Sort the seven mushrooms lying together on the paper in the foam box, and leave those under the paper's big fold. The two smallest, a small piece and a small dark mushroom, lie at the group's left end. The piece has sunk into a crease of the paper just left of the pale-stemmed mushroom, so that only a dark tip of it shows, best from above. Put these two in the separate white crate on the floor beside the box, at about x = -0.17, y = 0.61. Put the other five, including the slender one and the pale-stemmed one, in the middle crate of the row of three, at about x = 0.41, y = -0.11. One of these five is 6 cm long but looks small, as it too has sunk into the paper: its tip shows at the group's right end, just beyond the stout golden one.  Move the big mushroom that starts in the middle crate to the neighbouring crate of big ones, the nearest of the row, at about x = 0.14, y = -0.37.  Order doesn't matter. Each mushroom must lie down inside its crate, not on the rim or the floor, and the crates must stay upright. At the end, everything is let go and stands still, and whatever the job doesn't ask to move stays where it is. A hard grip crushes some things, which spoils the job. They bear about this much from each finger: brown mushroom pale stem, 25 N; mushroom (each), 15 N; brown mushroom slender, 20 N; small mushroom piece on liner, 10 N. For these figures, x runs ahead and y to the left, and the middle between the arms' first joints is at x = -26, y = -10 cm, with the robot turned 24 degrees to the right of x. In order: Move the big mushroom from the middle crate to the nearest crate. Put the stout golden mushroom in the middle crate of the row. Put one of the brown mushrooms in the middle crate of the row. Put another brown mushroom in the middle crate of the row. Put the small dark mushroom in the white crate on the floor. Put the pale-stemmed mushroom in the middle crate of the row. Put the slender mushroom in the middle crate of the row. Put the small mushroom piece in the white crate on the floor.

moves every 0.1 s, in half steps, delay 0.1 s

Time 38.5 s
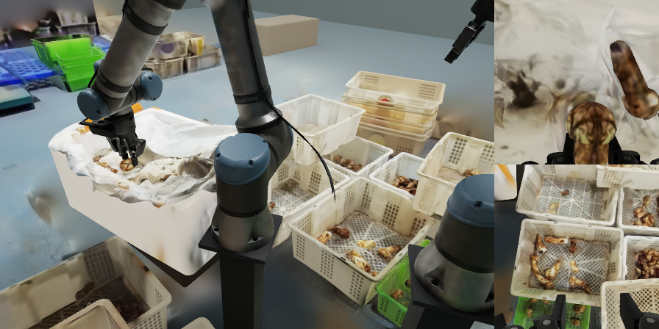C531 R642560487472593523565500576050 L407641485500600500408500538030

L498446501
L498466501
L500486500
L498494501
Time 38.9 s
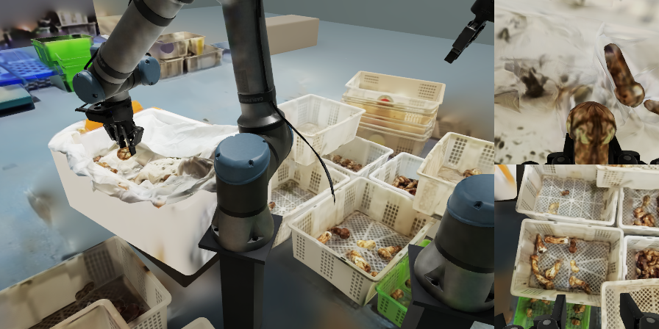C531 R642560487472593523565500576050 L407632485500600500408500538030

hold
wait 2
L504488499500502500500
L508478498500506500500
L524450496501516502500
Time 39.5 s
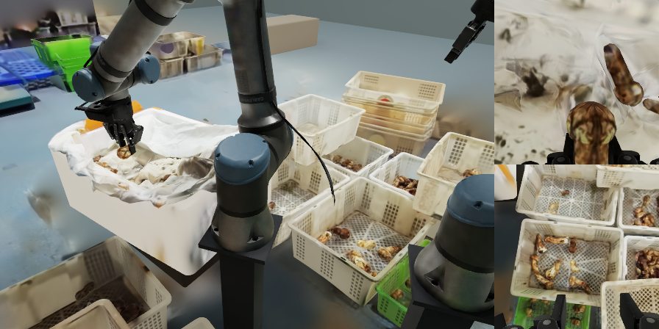C531 R642560487472593523565500576050 L408630484500600500408500539030

L534434497502524501500
L566422514501534504500
L585424532501538504500
L608436556499542504500
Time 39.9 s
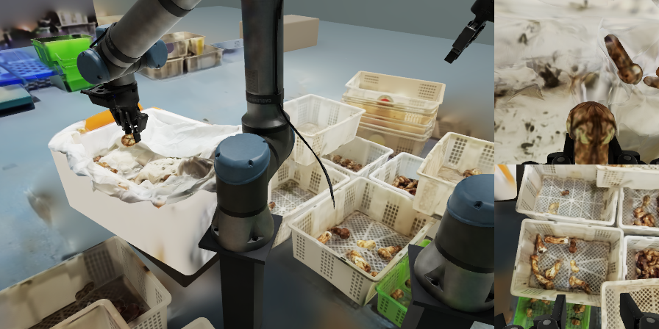C531 R642560487472593523565500576050 L416619486499600501415498553030

L614448565497544505500
L622466578496544507500
L620472580496544507500
L622484586496542507500
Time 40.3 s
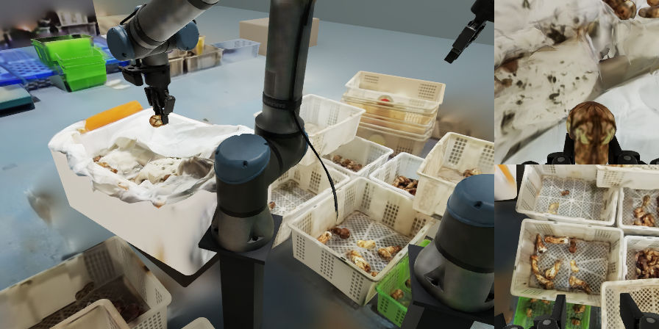C531 R642560487472593523565500576050 L437610498495600500434497575030

L622486586494542508500
L624496587492540508500
L622498588491540506500
L624508587491540506500
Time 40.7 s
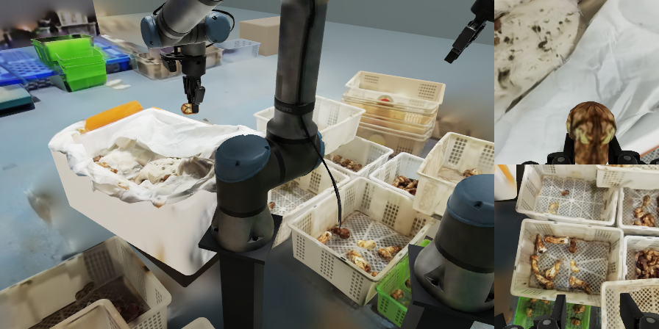C531 R642560487472593523565500576050 L460607514490600499456497590030

L624514585491540506500
L620528578489540507500
L614538573489538507500
L607562561489536507500
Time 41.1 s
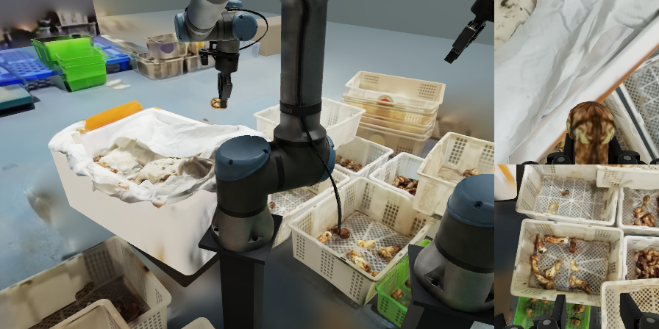C531 R642560487472593523565500576050 L482610530486599496480501598030

L601578552489534505500
L590602536489532505500
L584614528488530503500
L577630517491528504500
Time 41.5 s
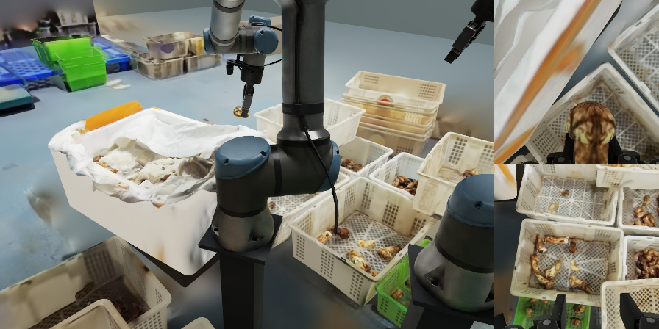C531 R642560487472593523565500576050 L502628540481598493504508600030

L573634512488526503500
L570638506489526505500
L567638505488524503500
L565640502489524505500
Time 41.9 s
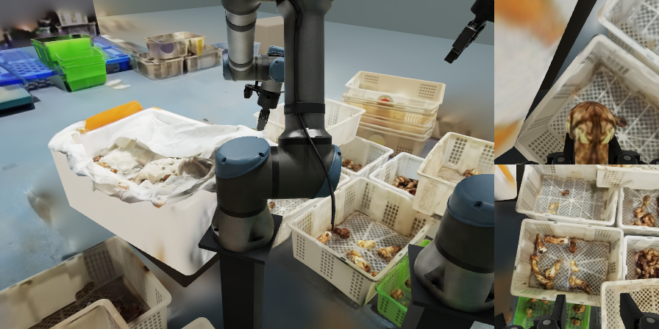C531 R642560487472593523565500576050 L514650541478597490518514597030

L563640502489522505500
L562642498489522505500
L559642497488522503500
L556642492488522501500
